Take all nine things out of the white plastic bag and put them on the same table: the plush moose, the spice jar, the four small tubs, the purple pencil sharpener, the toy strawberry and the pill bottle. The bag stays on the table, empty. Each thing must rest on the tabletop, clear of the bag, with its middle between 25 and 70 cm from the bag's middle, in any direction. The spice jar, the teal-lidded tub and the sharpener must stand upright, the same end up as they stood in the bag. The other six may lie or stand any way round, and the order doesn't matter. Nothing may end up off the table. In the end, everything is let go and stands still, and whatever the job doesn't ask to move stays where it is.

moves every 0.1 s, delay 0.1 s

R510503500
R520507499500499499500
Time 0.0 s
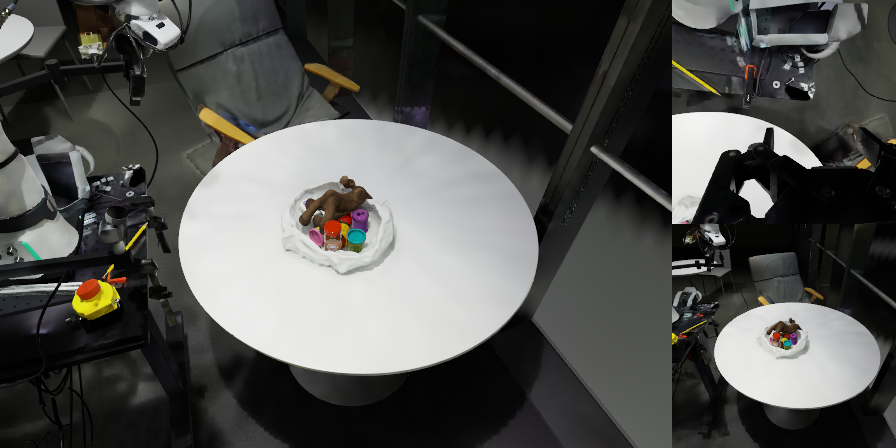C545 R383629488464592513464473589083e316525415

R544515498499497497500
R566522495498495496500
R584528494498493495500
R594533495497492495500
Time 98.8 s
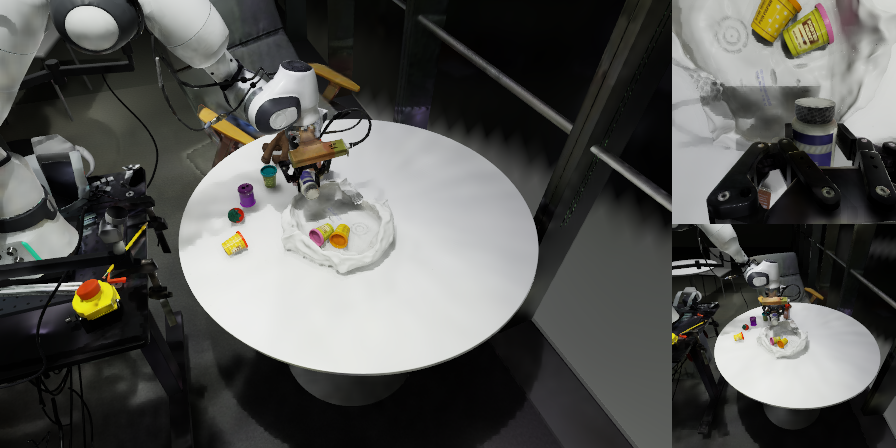C545 R474698493501600501404502472046e401557443

R413491548499535502490
R418495546499537501490
R422495545500538500490
R426498544500537500490
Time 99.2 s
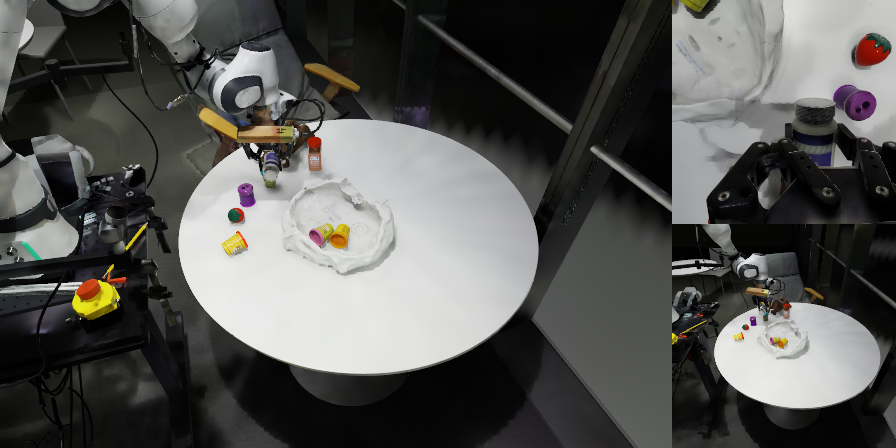C545 R448697511499600500400499508046e390550453

R427502544500537499490
R436518540500533500490
R444533535499530500490
R465545523499523500490
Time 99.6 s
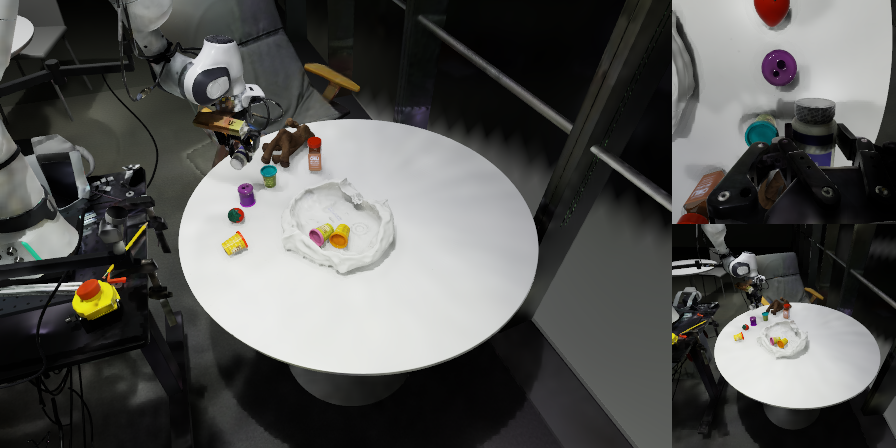C545 R426701524500600500409500542046e383549464

R483555513500517500490
R498551506500510500490
R506545504500506500490
R510533505
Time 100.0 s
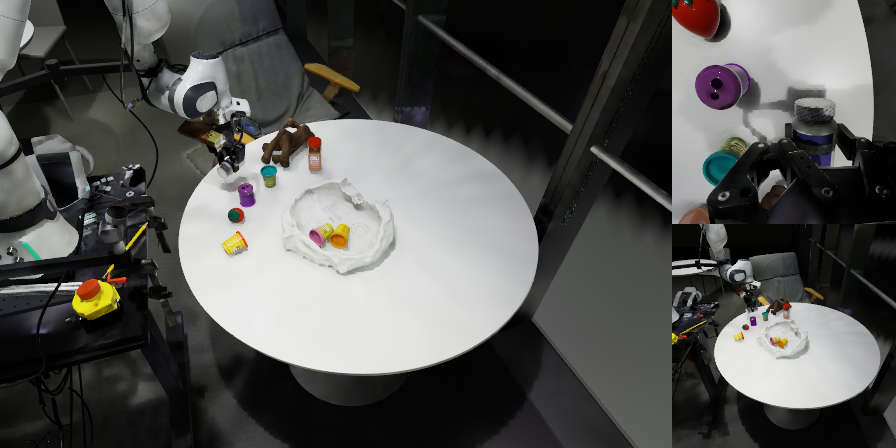C545 R419714526500600500415500553046e382555472

R509525507
R507515509
R505510509
R504506508
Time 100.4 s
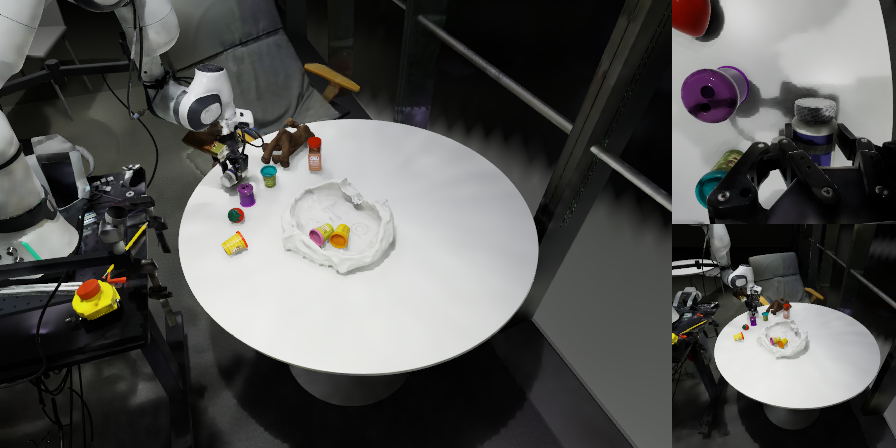C545 R420719526500600500416500554046e385560475

R503505507
R503505506
R503505505
R503505504
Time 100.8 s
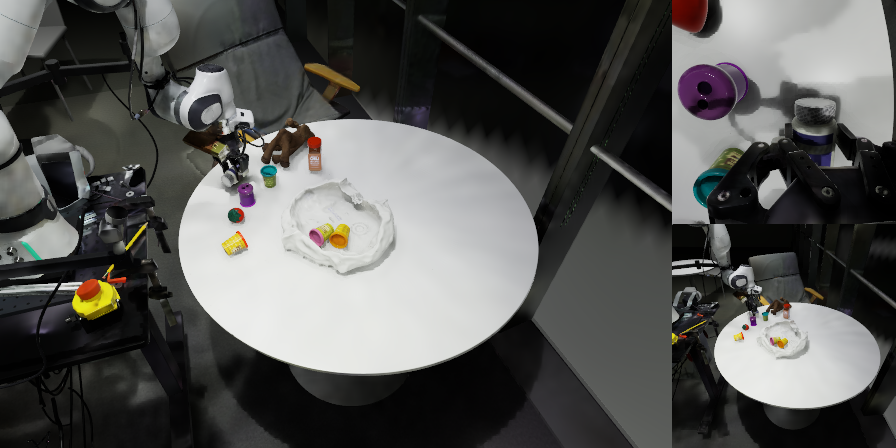C545 R421720527500600500416500555046e385561475

R502504503
R501502501
hold
hold
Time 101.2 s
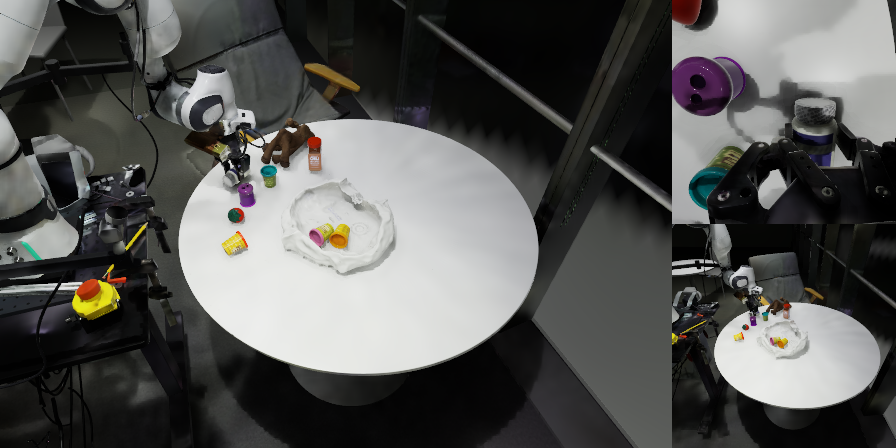C545 R421721528500600501417500555046e385562476

R499499498
R499499498
R499499498
R499499498
R499499498
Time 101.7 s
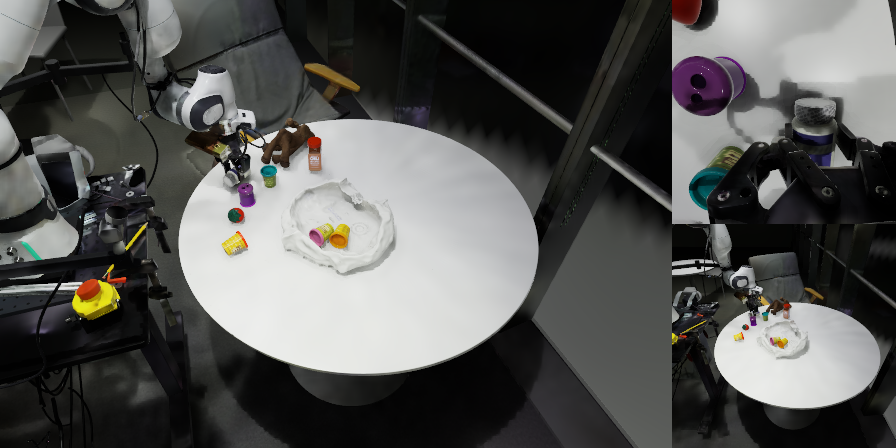C545 R421721528500600500417500555046e385562476

R499499499
R499499499
hold
hold
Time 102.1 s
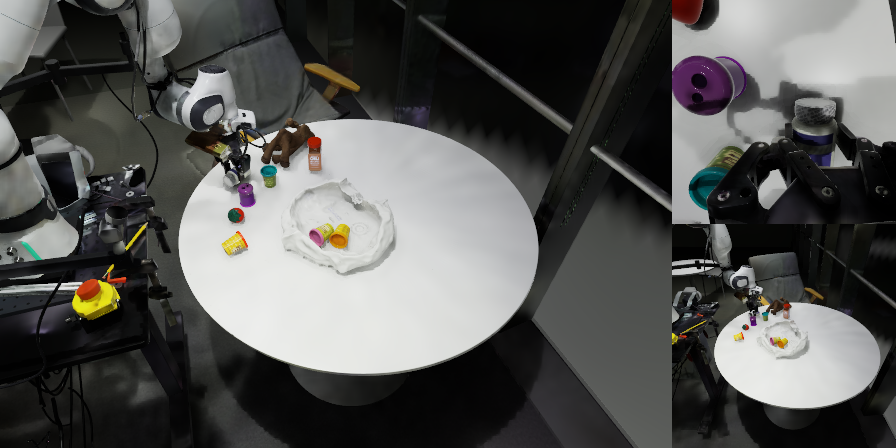C545 R421721528500600500416500555046e385562476

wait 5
R499499499500500500536
R499499499500500500536
R499499499500500500536
R500498500500500500528
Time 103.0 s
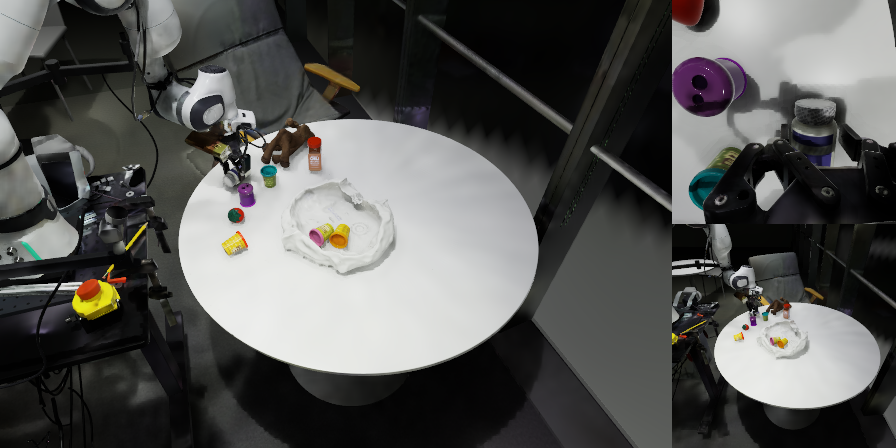C545 R421721528500600500416500555062e385562476

R500498500500500500519
R500498500500500500510
hold
hold
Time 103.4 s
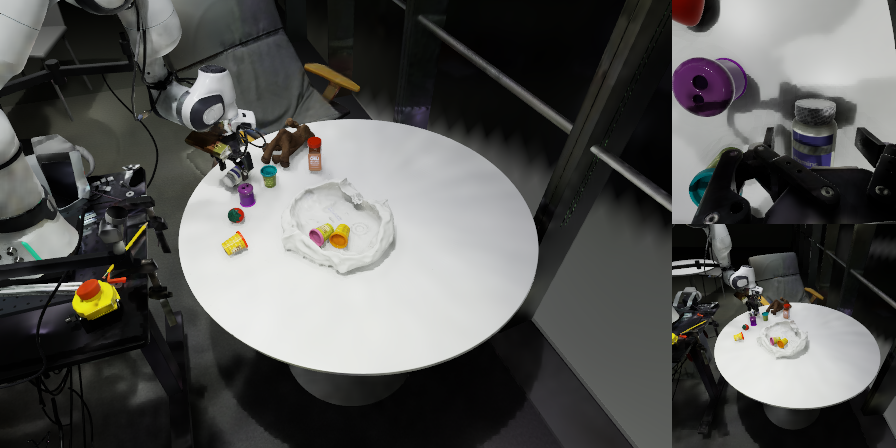C545 R421721528500600500416500555082e384561476

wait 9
R500492500
R499483500
R503464495
R507448490
R527452474501508500500
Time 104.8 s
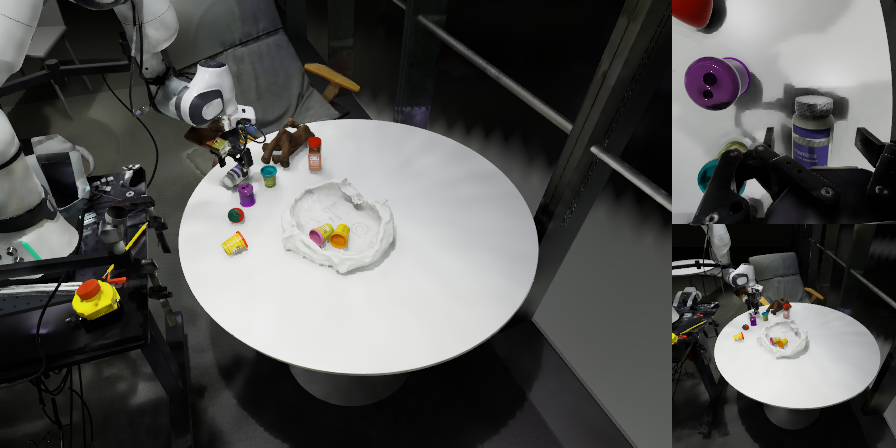C545 R422714527500600499416501554082e383557473

R545462458501515500500
R560480446501523500500
R568494441500528501500
R571503442500533501500
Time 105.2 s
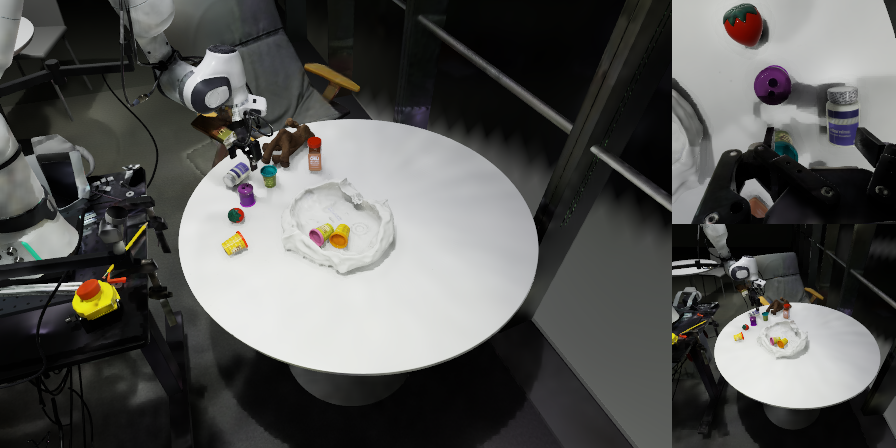C545 R437704514500600500429500570082e384550464

R572506447500536500500
R574507452500539500500
R575510455500541500500
R576513455500542500500
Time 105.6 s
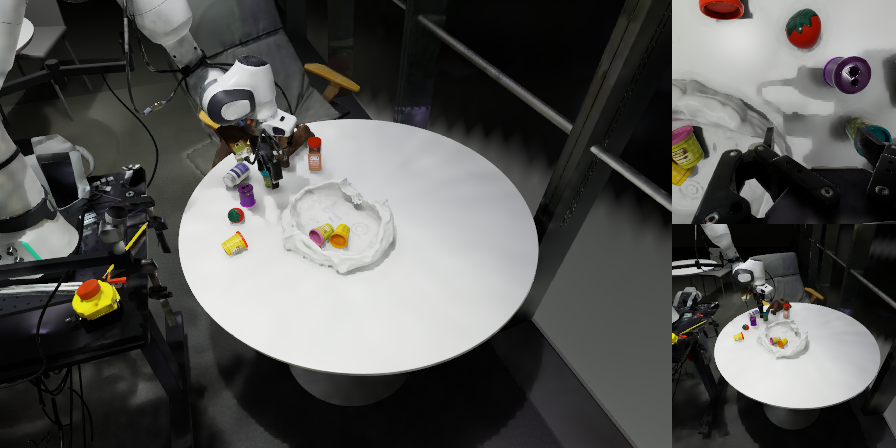C545 R457702495499600500459500591082e390551458

R578515454500542499500
R580516453499541499500
R580516452499539500500
R578517454499534500500
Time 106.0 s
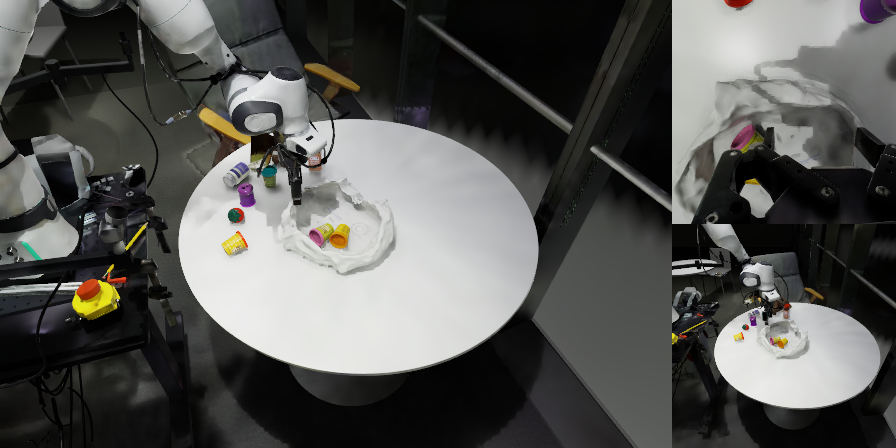C545 R478702480499600500499500600082e397557454

R576517456499530500500
R567522463499523499500
R558527469499517499500
R541532481499510499500
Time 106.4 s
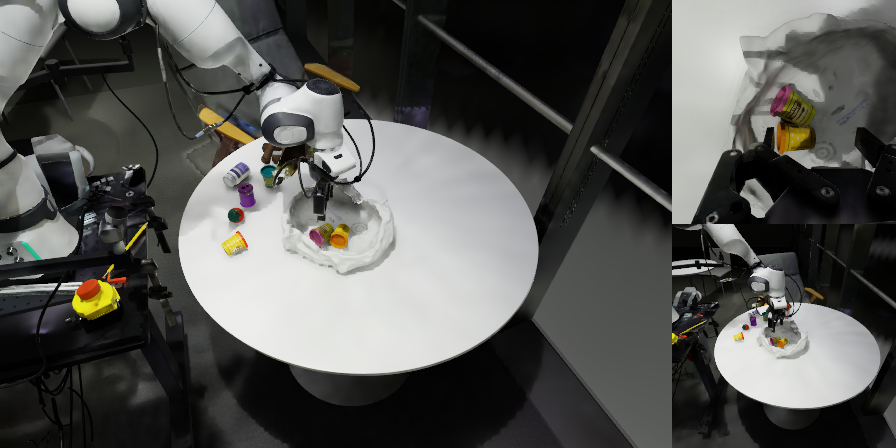C545 R496703467500600501523499597082e404565451

R528534490499506500500
R518529496499504500500
R513522500499503500500
R511516500499503500500
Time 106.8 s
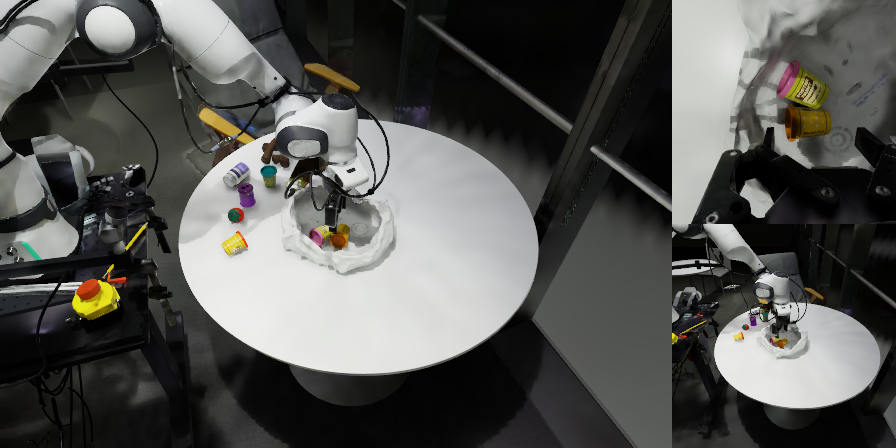C545 R501708464499600501526499597082e407571450

R509512499499503500500
R508511499499503500500
R507511498499503499500
R506511497
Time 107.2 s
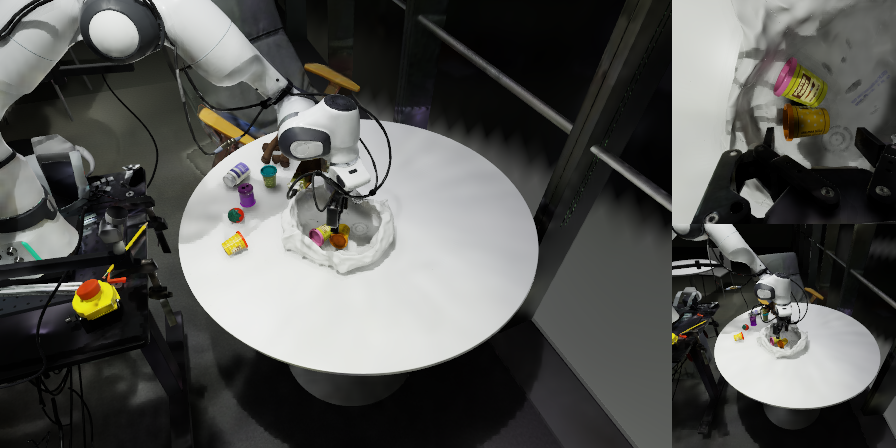C545 R502709465499600501527499596082e408573450

R505509497
R505505497
R504501498
R502499499
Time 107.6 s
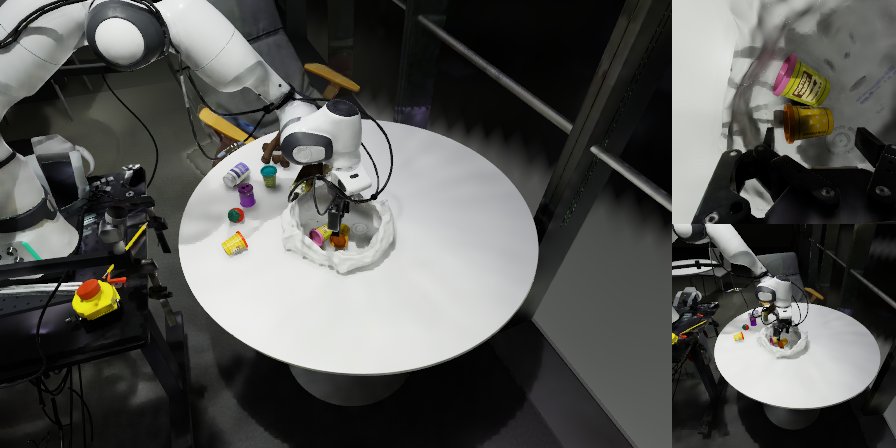C545 R503712464499600500529500596082e409576450

R501498499
R500498499
hold
R499498499
R498499499
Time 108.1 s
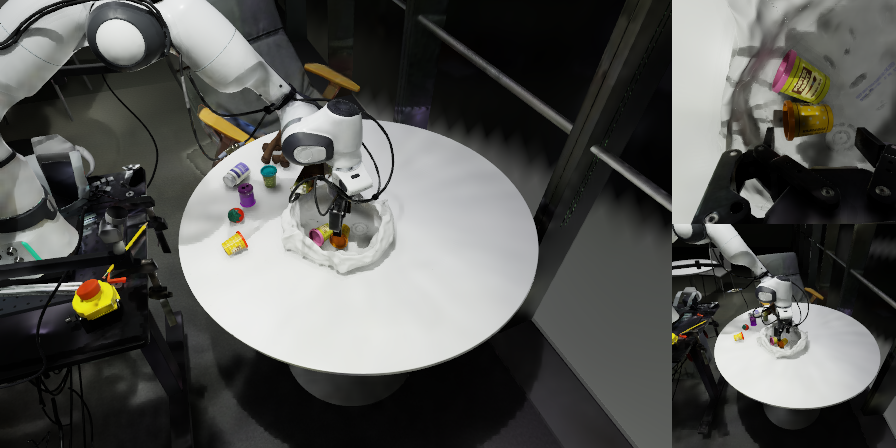C545 R503711464500600500528500596082e409576450

R498499499
R497499500
R497499500
R497499500
R497499500
R498498500
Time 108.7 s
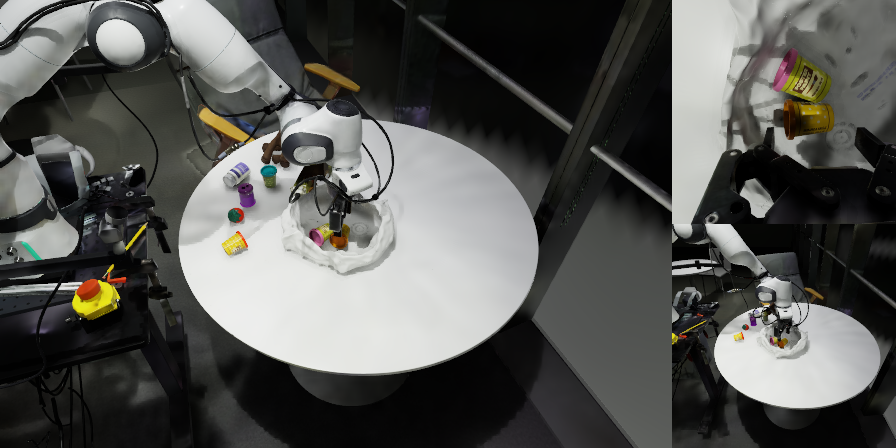C545 R503712464500600500528500596082e409576450

R498498500
R498498501
R499498501
R499498501
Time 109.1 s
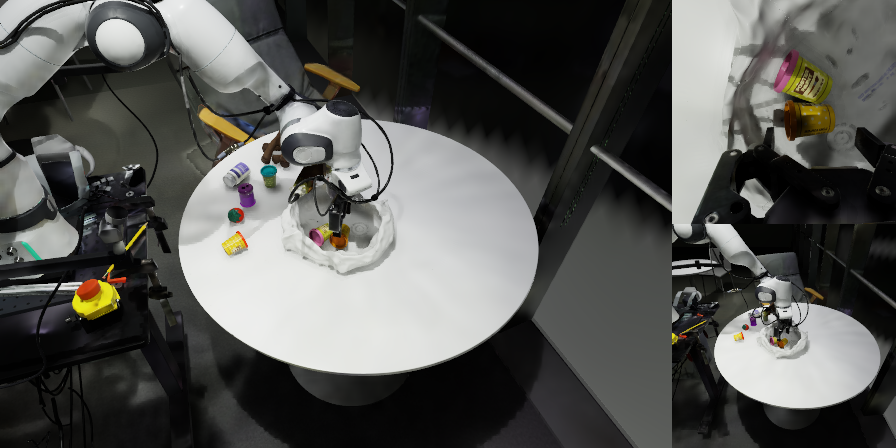C545 R503712464500600500528500596082e409576450

hold
hold
hold
hold
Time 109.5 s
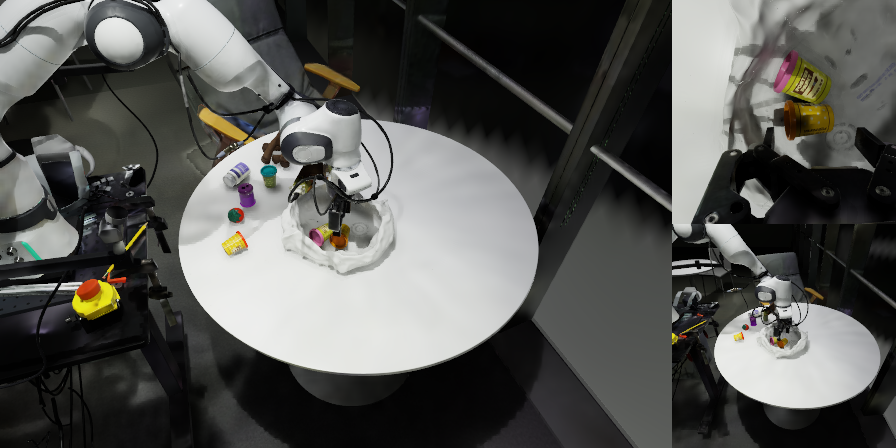C545 R503711464500600500528500596082e409576450

R502507501
R504513501500501500500
R504521501
R504528500
R503530500
R503529500
R505521500
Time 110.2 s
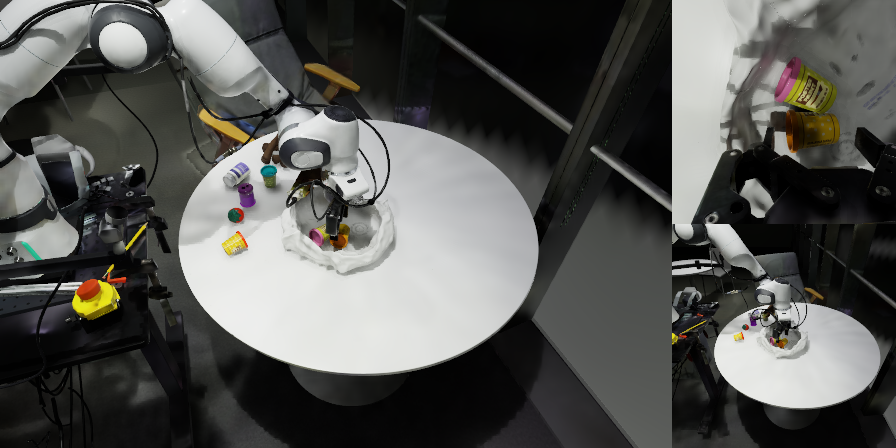C545 R501717464499600499529501596082e410578450

R507514501
R509509501
R510507501
R509507501
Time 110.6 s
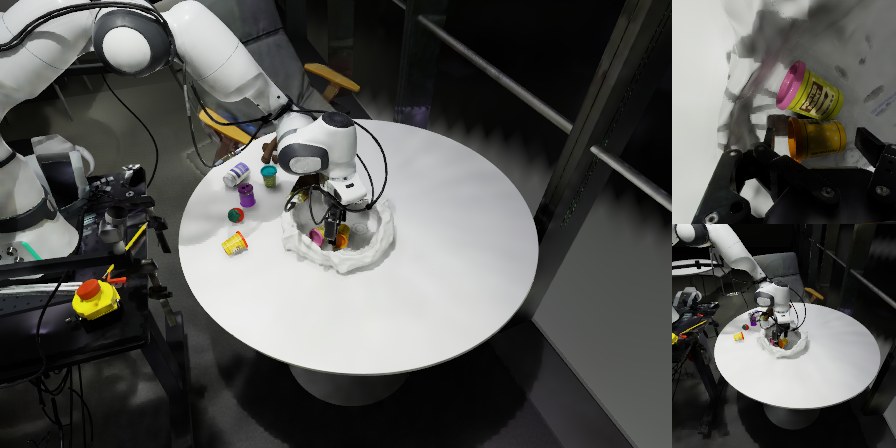C545 R501719464500600499528501596082e410580451

R508507501
R506507500
R504505500
R502503501
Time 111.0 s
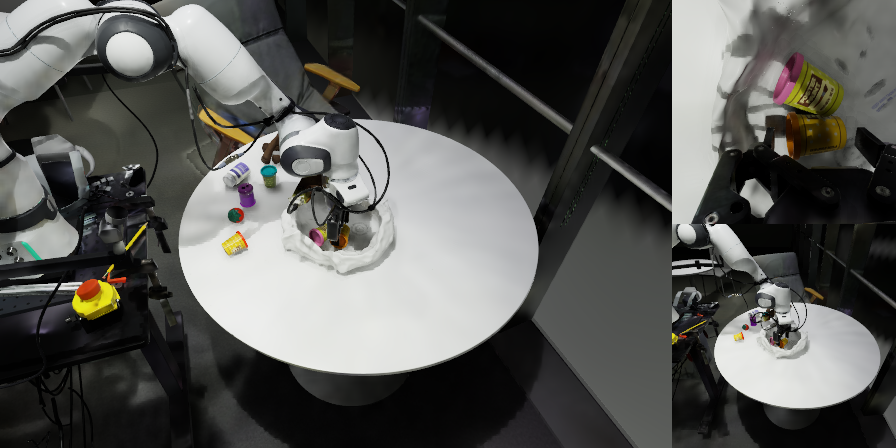C545 R503720463501600499529501596082e411581451

hold
R499498502
R498497502
R498498501
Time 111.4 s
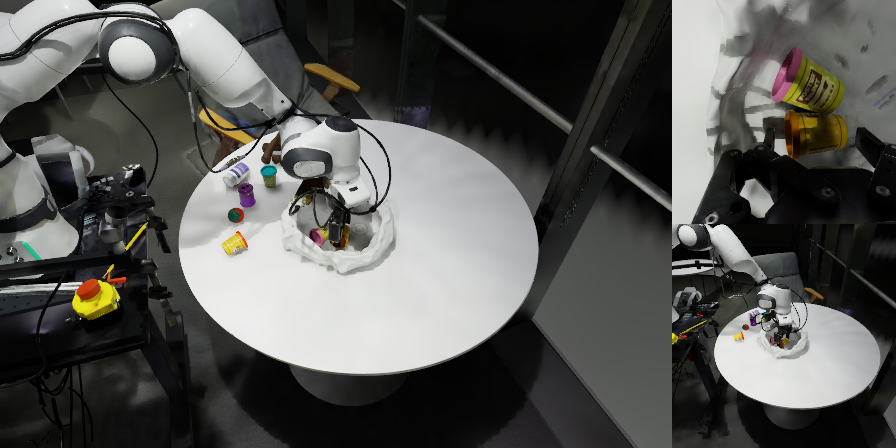C545 R503721464501600500529500596082e411582450

R497498500
R497498500
R497498499
R497498499
R497498499
R497498499
R497498499
R497498499
R497498499
R497498499
R498498499
R498498500
hold
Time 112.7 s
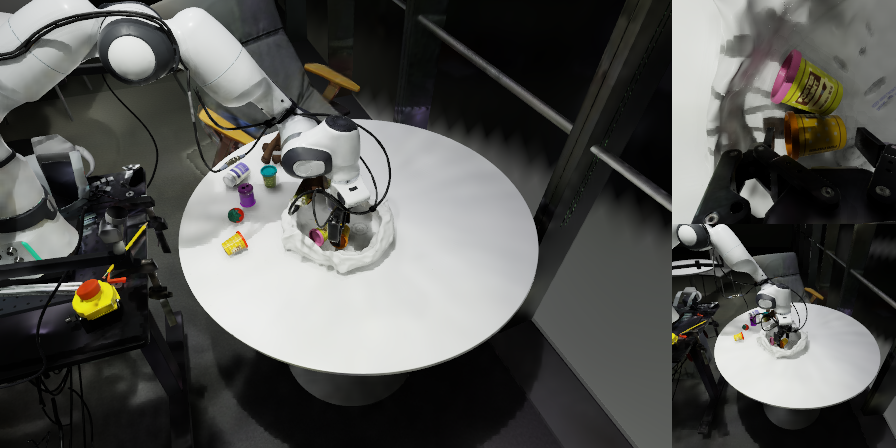C545 R503721464500600500529500596082e411582450

hold
hold
hold
hold
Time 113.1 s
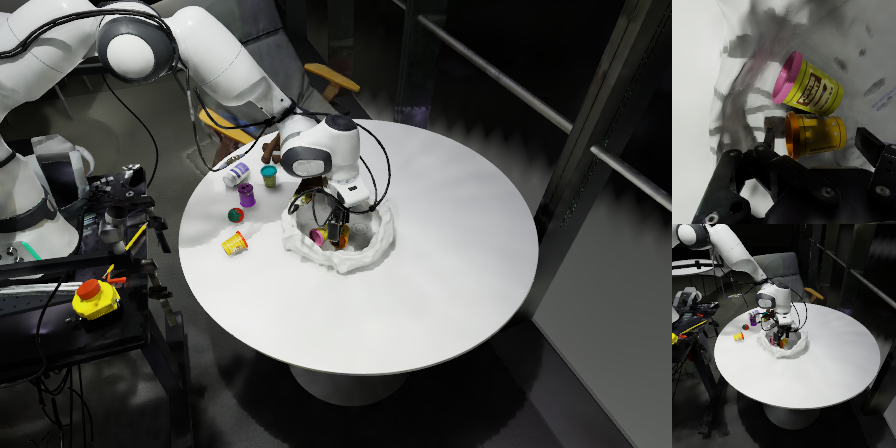C545 R502720464500600500529500596082e411582450

hold
R501501500500500500460
R501501500500500500460
R501501500500500500460
R501501500500500500460
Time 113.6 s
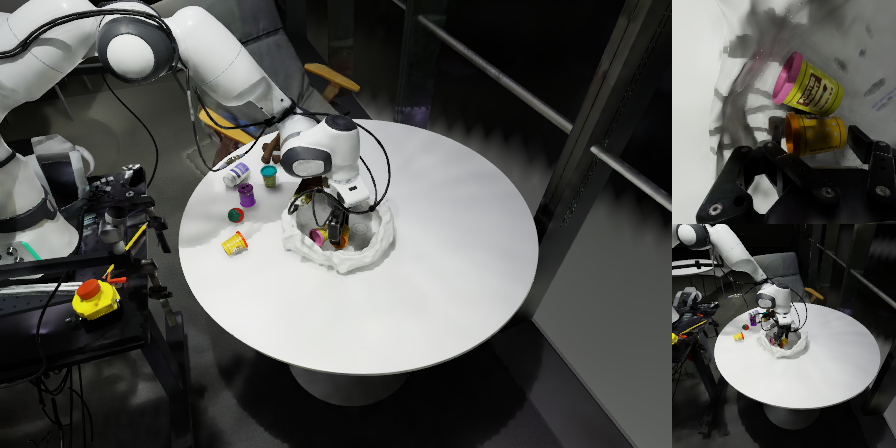C545 R502720464500600500529500596059e411582450

R501501500500500500460
R501501500500500500460
R501501500500500500460
R501501500500500500460
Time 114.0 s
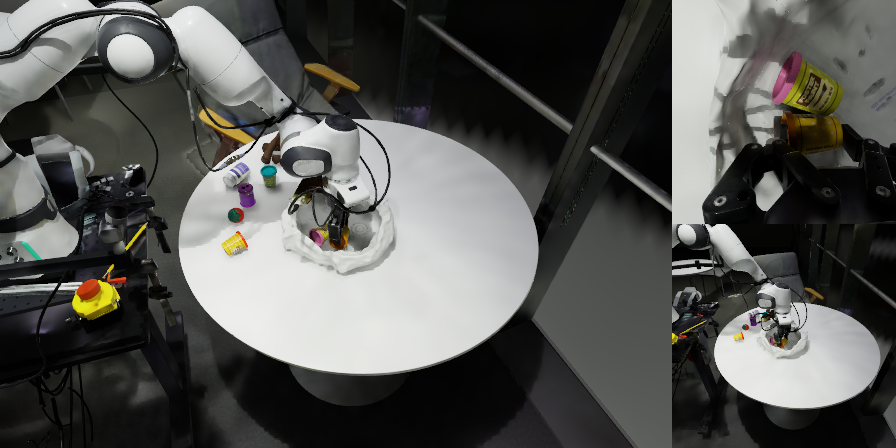C545 R502720464500600500529500596055e411581450

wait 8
R500492500
R500484500
R497464499
R495444498
R473438485499491500490
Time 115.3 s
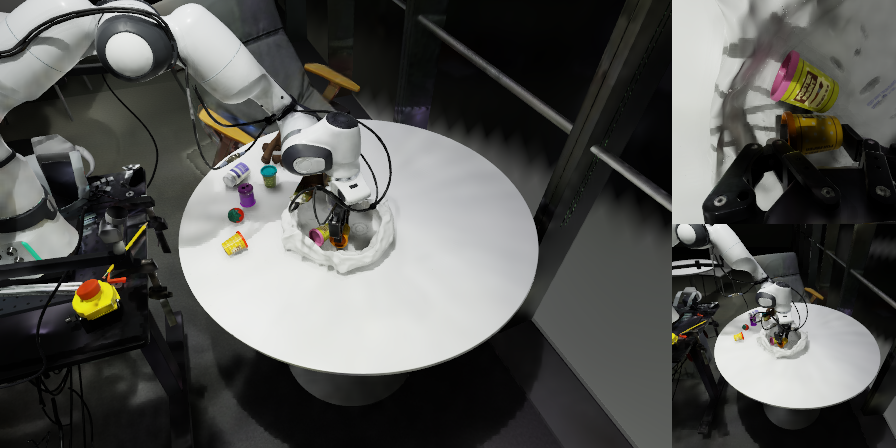C545 R504716464500600501529499596055e410577450

R450438472499482500490
R426457458499472501490
R412475450498466500490
R407488446499460499490
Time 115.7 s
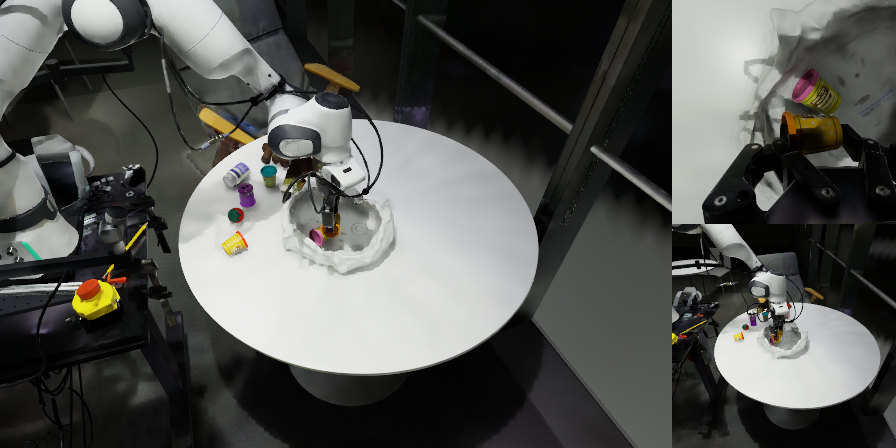C545 R491703456498600500507500600055e404563445

R405494448500456498490
R407494451501455497490
R410492453501455497490
R418498457501459496490
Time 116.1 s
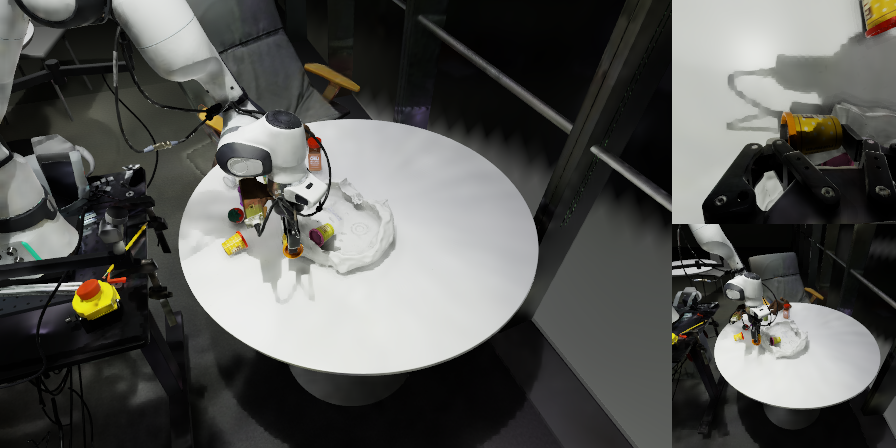C545 R465706440496600500464499593055e398551436

R425505461501462496490
R446518474501471496490
R465528485501479496490
R485528496501487496490
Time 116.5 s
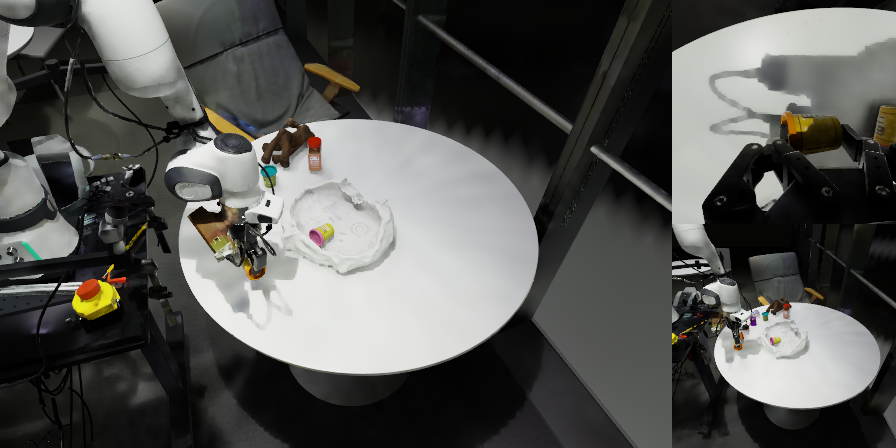C545 R444712428496600499437498578055e396548428

R498527503501492495490
R505523505501495495490
R508518505501497496490
R510511504501498496490
